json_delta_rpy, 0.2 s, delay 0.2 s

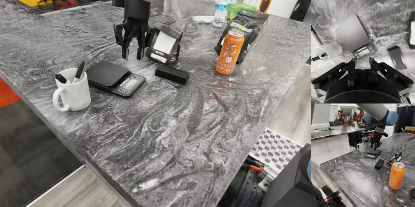R 601 10 111, -10 28 -96, -34 -91 -23, 42. Camera 207 454 416, 42 -64 -65, -80 -59 6

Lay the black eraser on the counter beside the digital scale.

{"arm": {"position": {"x": -19.4, "y": -25.1, "z": -8.5}, "rotation": {"roll": -3.4, "pitch": -1.5, "yaw": 6.4}, "grip": 0.49}}
